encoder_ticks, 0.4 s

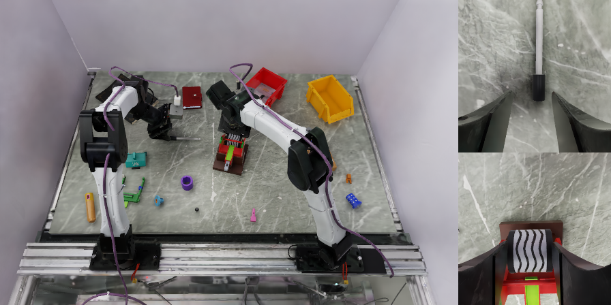R joints 40 129 115 -57 25 50, 409 -23 91, 50 -14 -85, -25 -97 0, 53. L joints 0 129 101 -61 41 90, 437 216 38, 3 -66 -75, -100 0 -3, 48. Camera -200 28 953, 52 -3 -85, 0 -100 3
2506,3515,3362,1394,2336,2621,53,2043,3513,3202,1358,2512,3067,48

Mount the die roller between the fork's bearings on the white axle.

2506,3515,3362,1394,2336,2621,12,2035,3515,3174,1379,2493,3052,48
